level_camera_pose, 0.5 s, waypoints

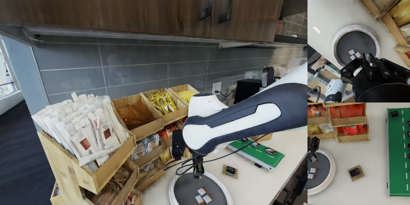R 158 455 397, -1 100 0, 18 0 98, 21. Camera 528, -1 32 95, 100 4 0
R540614349499600500518500598021

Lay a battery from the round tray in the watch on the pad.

R563614356500600500462500592000
